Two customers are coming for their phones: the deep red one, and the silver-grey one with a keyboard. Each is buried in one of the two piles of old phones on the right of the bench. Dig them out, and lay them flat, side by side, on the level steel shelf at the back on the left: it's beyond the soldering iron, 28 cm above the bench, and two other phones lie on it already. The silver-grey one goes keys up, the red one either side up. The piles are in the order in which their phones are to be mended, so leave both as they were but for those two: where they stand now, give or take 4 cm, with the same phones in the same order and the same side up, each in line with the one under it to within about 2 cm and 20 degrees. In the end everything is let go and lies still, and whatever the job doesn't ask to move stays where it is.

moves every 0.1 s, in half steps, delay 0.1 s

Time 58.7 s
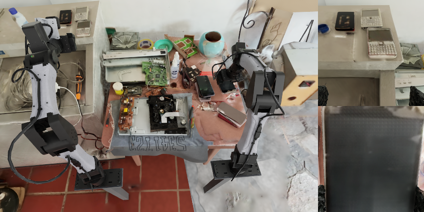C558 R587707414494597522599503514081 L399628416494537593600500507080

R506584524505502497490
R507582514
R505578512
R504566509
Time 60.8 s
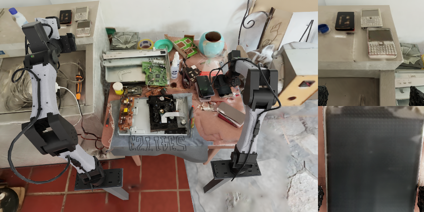C558 R587720417496597524599501513093 L399628416494537593600500507080

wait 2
R500474498
R500448498
R501402494500494500500
R501364488500486500500
R501364455500472500500
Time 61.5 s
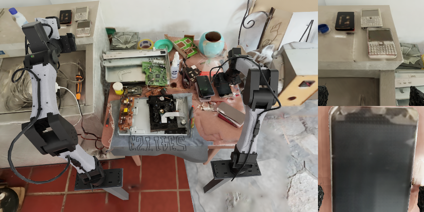C558 R587716418496597523599501513093 L399628416494537593600500507080

R500372422502458500500
R500400397501450502500
R499430387499446504500
R497462386497442505500
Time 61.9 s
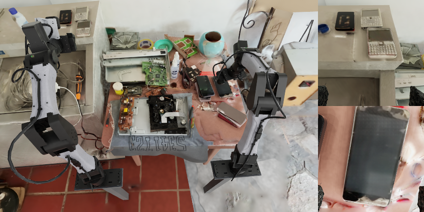C558 R588701411495597524595498530093 L399628416494537593600500507080

R494478389497440505500
R491480391501440506500
R491474393504440507500
R490472389506440508500
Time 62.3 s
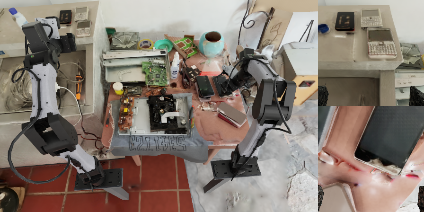C558 R589702395490598517585500553093 L399628416494537593600500507080

R489472384506440510500
R488476390504452509500
R485478400504464509500
R483480432504476509500
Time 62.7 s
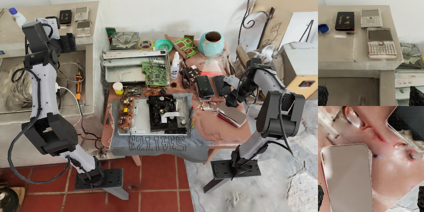C558 R589701379486598515570499571093 L399628416494537593600500507080

R484480457502484509500
R487482476502490509500
R487484478502494511500
R487484478502494511500
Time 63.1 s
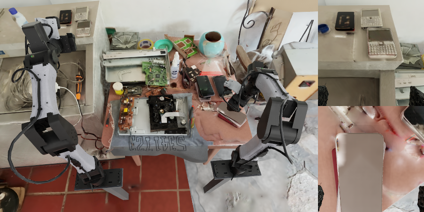C558 R589700375485598515566498576093 L399628416494537593600500507080

R487484478500496510500
R488484481500496508500
R491488486501498506500
R496494491
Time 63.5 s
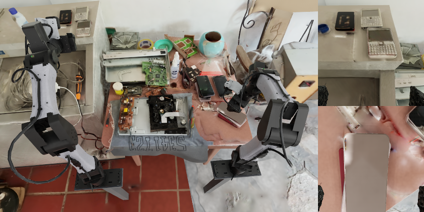C558 R588698373482597515564500577093 L399628416494537593600500507080

R499500496
hold
hold
hold
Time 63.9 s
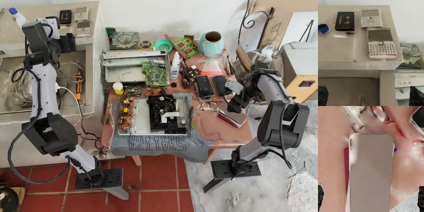C558 R587698372480597515564501577093 L399628416494537593600500507080

R508524492
R514546483
R516560483
R516554502509498496500
R513542524515498496500
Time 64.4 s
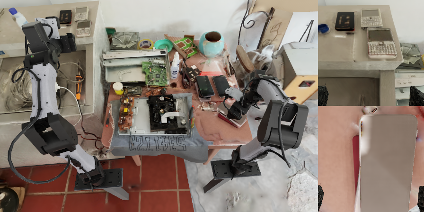C558 R588706366479597509565508576093 L399628416494537593600500507080

R512536534515498496500
R511528538515500496500
R510528535513500497500
R507526531509500498500
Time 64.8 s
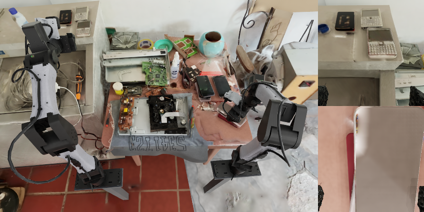C558 R589711366480597512564504577093 L399628416494537593600500507080

R508524527507500498500
R506518524
R505514522
R505514520
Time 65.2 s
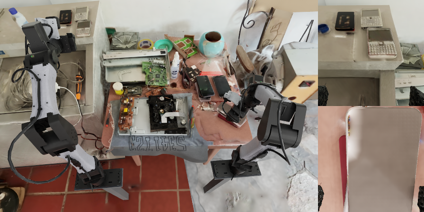C558 R589712367480597514564502577093 L399628416494537593600500507080

R504514517
R504514515
R503510513
R502506509
